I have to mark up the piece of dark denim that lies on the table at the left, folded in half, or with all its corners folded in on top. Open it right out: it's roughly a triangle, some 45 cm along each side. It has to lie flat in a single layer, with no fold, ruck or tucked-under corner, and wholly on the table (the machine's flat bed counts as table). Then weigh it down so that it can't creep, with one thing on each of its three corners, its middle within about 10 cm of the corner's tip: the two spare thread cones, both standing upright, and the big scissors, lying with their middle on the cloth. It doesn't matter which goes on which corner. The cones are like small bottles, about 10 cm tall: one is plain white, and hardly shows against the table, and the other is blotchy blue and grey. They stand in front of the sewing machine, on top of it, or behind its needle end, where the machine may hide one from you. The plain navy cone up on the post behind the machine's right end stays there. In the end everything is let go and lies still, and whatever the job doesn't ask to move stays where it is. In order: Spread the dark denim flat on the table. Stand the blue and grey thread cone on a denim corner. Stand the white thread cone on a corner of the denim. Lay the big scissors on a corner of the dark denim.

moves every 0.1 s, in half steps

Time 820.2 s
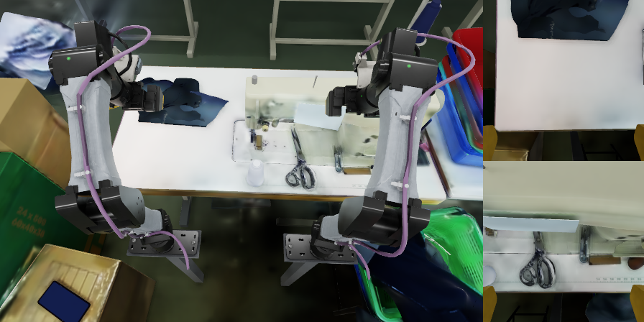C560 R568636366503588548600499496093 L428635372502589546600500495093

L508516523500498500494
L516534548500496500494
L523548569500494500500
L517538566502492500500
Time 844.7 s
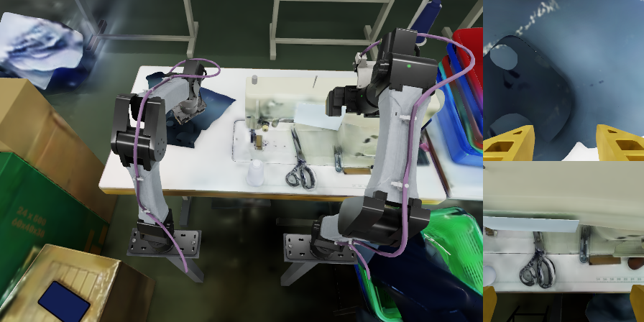C560 R568637366503588548600499496093 L447694410481592533577493564039

L470492503486438500500
L468492501484438501500
L464492500484438501500
L461492498482438501500
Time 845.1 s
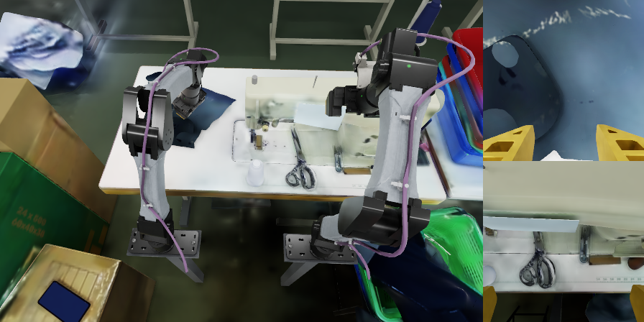C560 R568637366503588548600499496093 L447692415478594524556492582039

L461492494482440501505
L464494488482446501505
L467496481482454503500
L470496479480458503500
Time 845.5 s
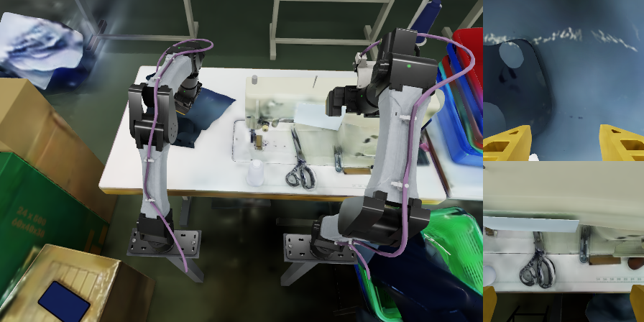C560 R568637366503588548600499496093 L445691418476596516535493593044

L475496482482460503500
L475498482482460501500
L476500476482468501500
L477500469482478503500
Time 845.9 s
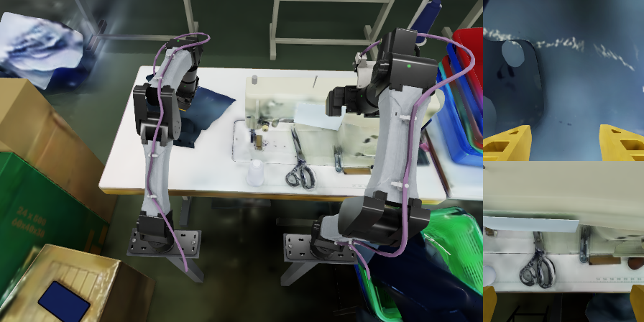C560 R568637366503588548600499496093 L444690420475596510520495598044

L482502466482486503500
L487502468484492503500
L488502474486494502500
L488502476488496502500
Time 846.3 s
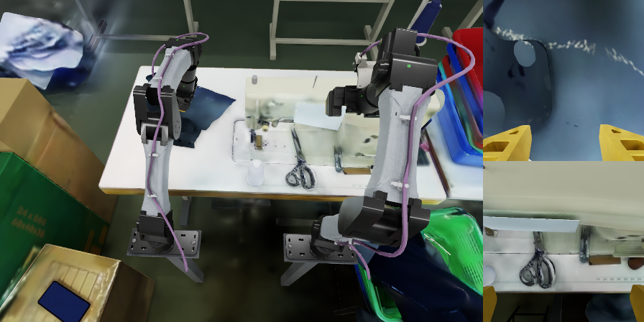C560 R568637366503588548600499496093 L443690418474596506516498599044

L491502481490496502500
L492502487492498501500
L497502492
L499500496
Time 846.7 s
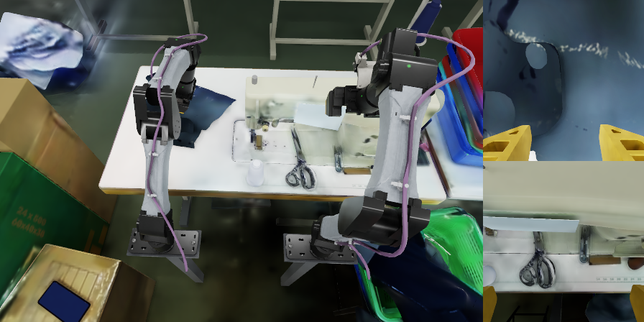C560 R568637366503588548600499496093 L442691416474596502515502599044

hold
hold
hold
hold
L490522502502498502500
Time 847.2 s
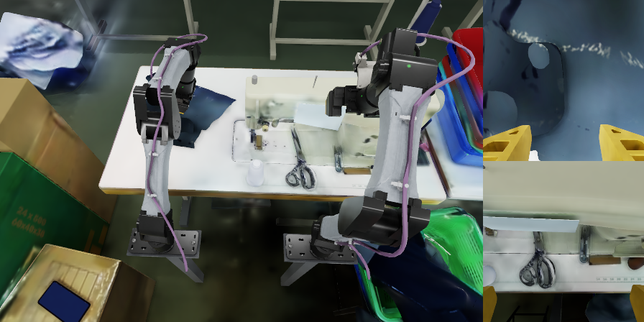C560 R568637366503588548600499496093 L442690416473596501515503599044

L484540503
L478554504
L482534513508498501500
L491524522512500500500
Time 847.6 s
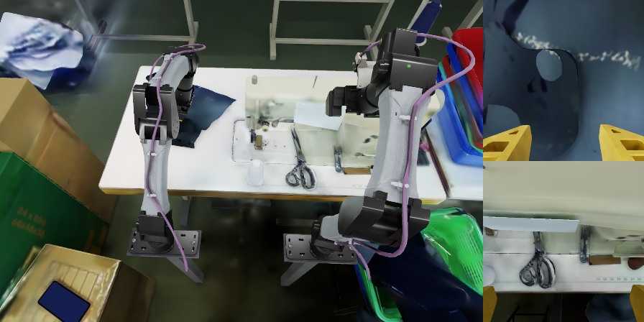C560 R568637366503588548600499496093 L439698413473596496512507599044

L498518523514500500500
L501522518512502500500
L501522516510502500500
L501516518512502500500
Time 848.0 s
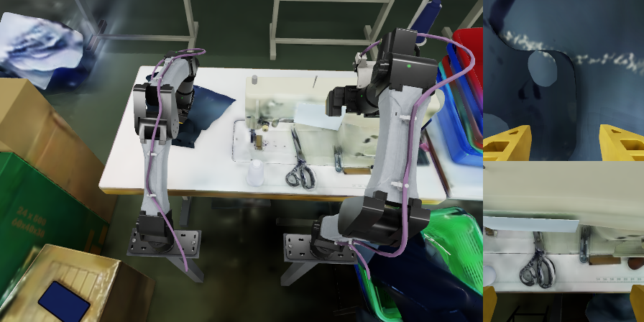C560 R568637366503588548600499496093 L439702414473596497512506599044

L501514518512502500500
L501516516510502500500
L501514516510502500500
L501508516510502500500
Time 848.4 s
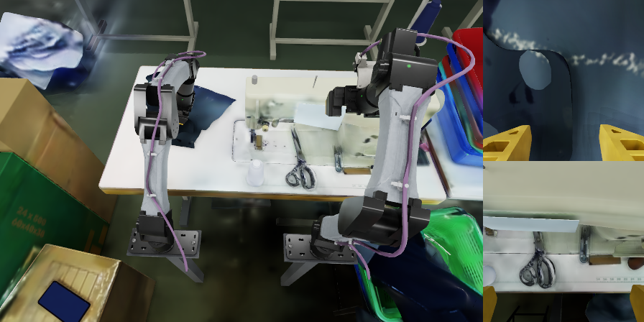C560 R568637366503588548600499496093 L439704414473596498512505599044

L500506512508502501500
L500504510508502501500
L500504512508502501500
L500504512508502501500
L500502510506502501500
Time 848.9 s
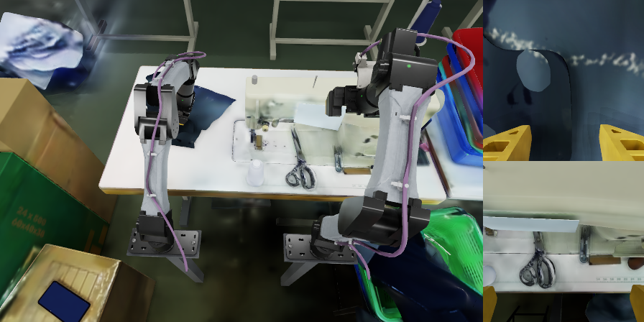C560 R568637366503588548600499496093 L439705414473596499512505599044

L500502510506502501500
L499502508
L499502508
L499500508
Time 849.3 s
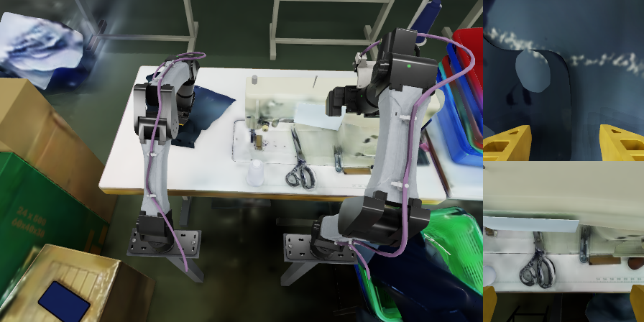C560 R568637366503588548600499496093 L439705414473596499512504599044

L499500508
L499500508
L499500508
L499500508
L499500508
L499500506
L499500508
L499500506
L501506506
L501514506
L501514504502500500460
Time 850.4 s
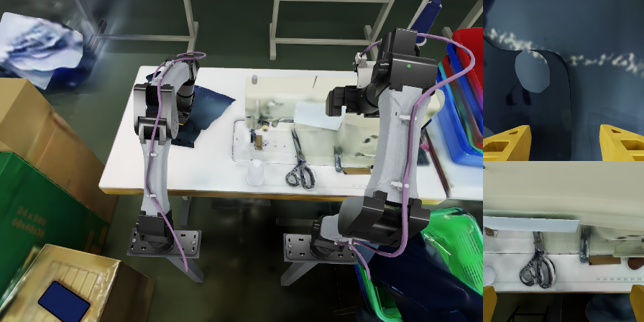C560 R568637366503588548600499496093 L439705415472596500513504599034

L503512504502500500460
L505512505503500495477
L506522489493498495491
L506518487493496495491
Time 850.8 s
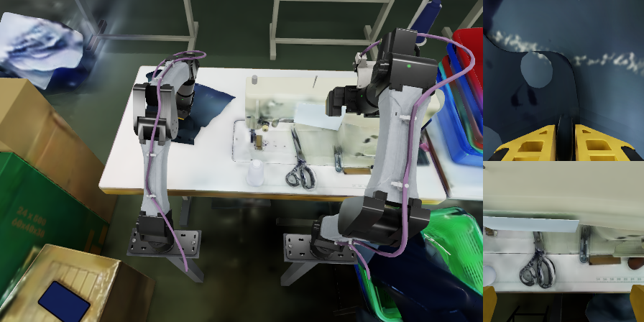C560 R568637366503588548600499496093 L438704417471596505514500599009

L506518487493496495491
L506470485505498491491
L505422481514498488491
L504376475530500485491
L503332471542502483491
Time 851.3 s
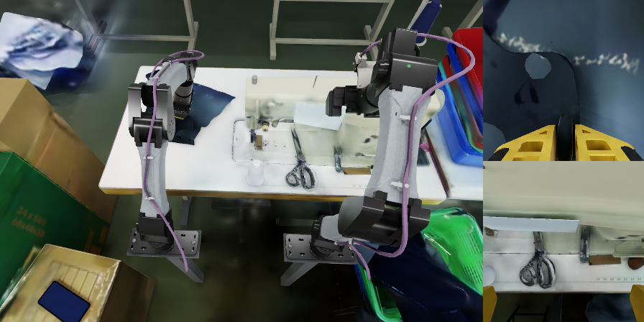C560 R568637366503588548600499496093 L438700415474596512514492599009

L502348477536502486491
L502342477540502485491
L502346477544504487491
L500346453550504486491
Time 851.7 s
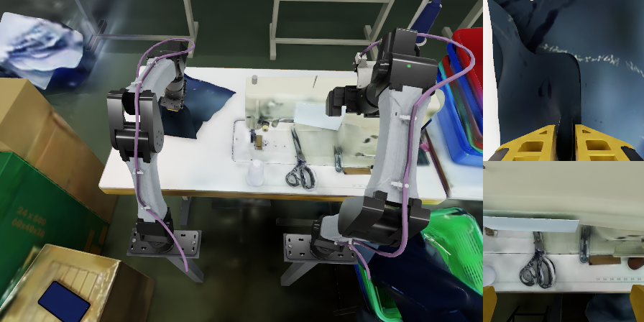C560 R568637366503588548600499496093 L437682410478594527512475596009

L499332441559506486491
L502362463551506488491
L502402461549508488492
L498442454547508488491
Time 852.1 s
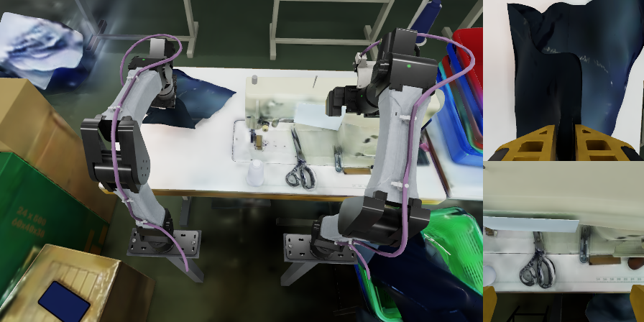C560 R568637366503588548600499496093 L435669401481586547511454588009

L497464442539510490491
L496460448545510491492
L497458460551512490492
L496474452551512490492
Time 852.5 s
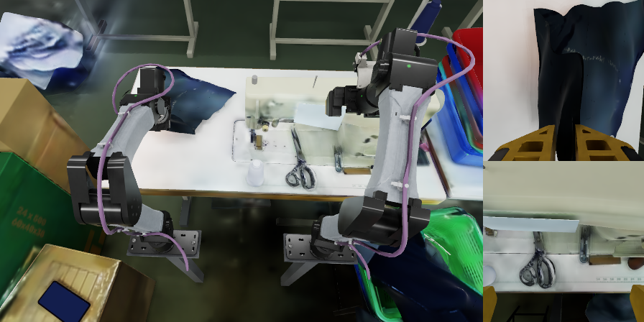C560 R568637366503588548600499496093 L432675388484581557510444582009

L499468470543512493492
L501472480539512494492
L499478482538514494492
L494498464534516495492
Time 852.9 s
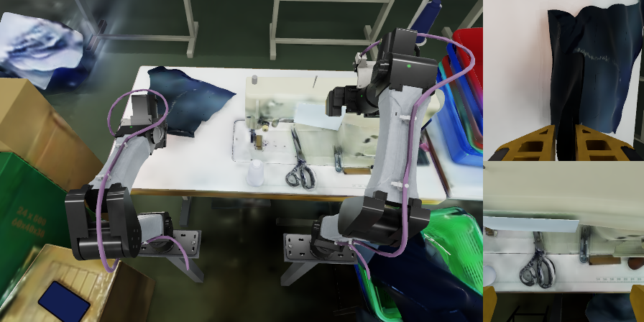C560 R568637366503588548600499496093 L430681380487575565510436576009

L500488474530514495492
L500486478524516498492
L498488478520516501492
L494506462516518499492
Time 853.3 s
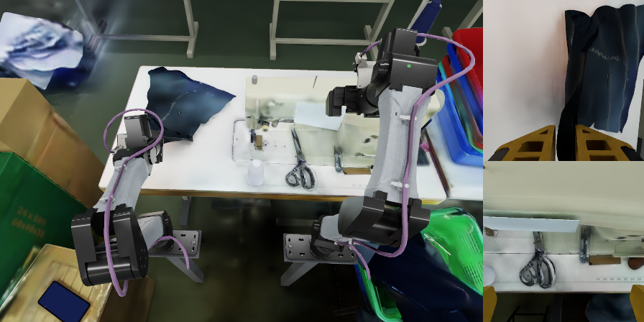C560 R568637366503588548600499496093 L427688372489573568511433573009

L499500470512516500492
L499504468506516501492
L496506466501518504492
L494520452493518505492
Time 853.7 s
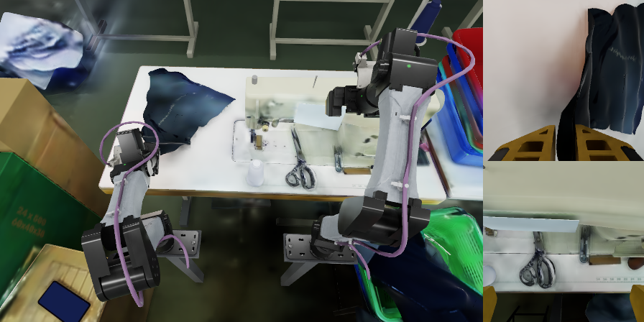C560 R568637366503588548600499496093 L424693366490574567514434574009

L499516458492516503492
L503522459485516505492
L508526460479514506492
L509532458473512506492
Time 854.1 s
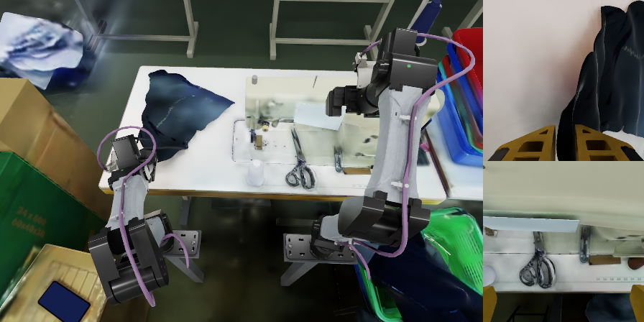C560 R568637366503588548600499496093 L421696362489576564519439576009

L509536456470510505492
L509538458468510505492
L510536460470508503492
L510534462470506503492
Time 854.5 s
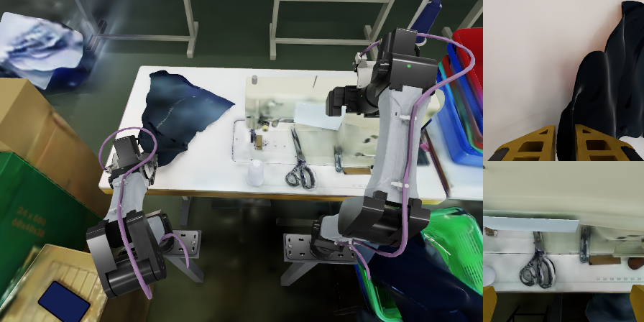C560 R568637366503588548600499496093 L421700359488581557522446581009

L510530462470506505492
L510528464470506505492
L511524466472506505492
L509520466474506504492
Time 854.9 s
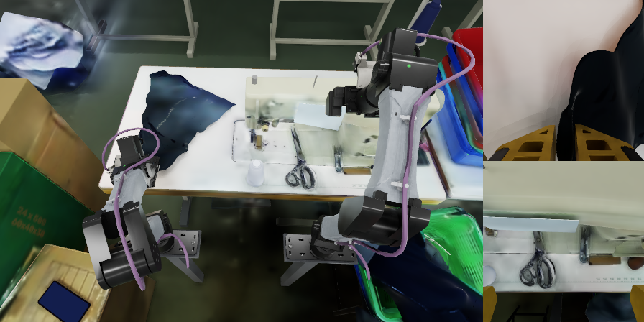C560 R568637366503588548600499496093 L420704358486585551524453585009

L509512470478506504492
L510508472482506501492
L510506472484504501492
L510504474484504501492
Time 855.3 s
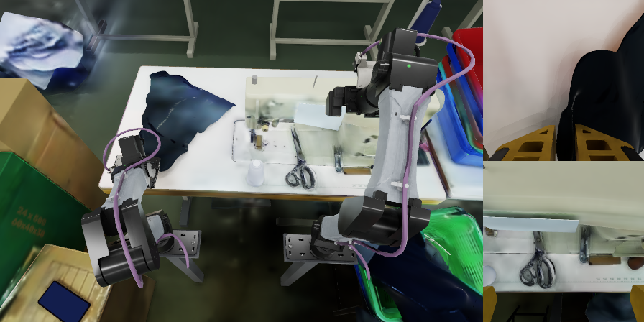C560 R568637366503588548600499496093 L420704357485585550525454585009

L510504472484504501492
L510504474484504501492
L510504474486504498492
L510504476488504498492
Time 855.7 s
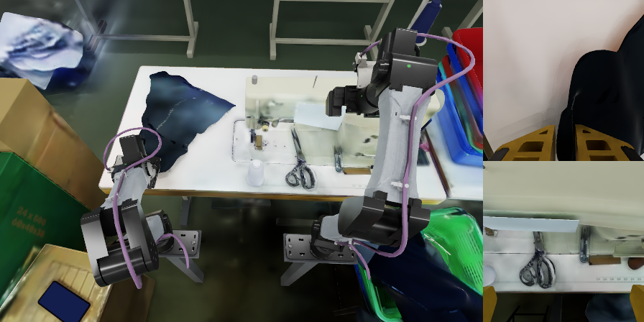C560 R568637366503588548600499496093 L420704357485586548525457586009

L509504478489504498492
L509506482491504497492
L508504487493502497492
L507504491495502497492
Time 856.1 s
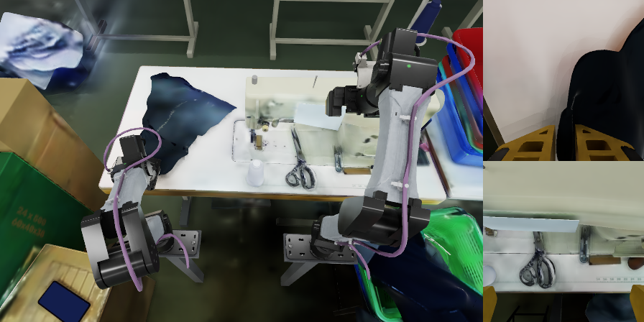C560 R568637366503588548600499496093 L421704354485588545526460588009

L505502495
L504502499
hold
hold
